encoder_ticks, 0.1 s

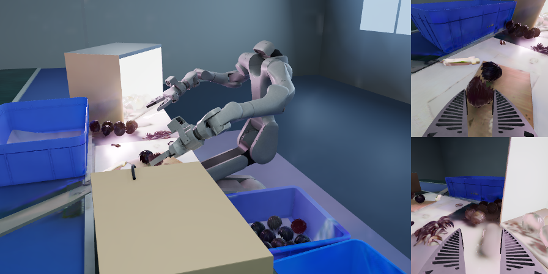R joints -119 -55 36 -135 64 -37 7, 539 -253 95, 84 43 -35, 45 -89 -1, 84. L joints 21 68 57 -56 -42 15 -70, 665 398 59, 50 -61 -62, -77 -64 0, 57. Camera 954 1751 657, -32 -88 -34, -94 34 0
689,1427,2458,507,2775,1632,2130,84,2288,2817,2701,1415,1570,2224,1248,57

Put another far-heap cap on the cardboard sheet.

689,1427,2458,507,2775,1632,2130,86,2294,2810,2703,1427,1569,2212,1249,51
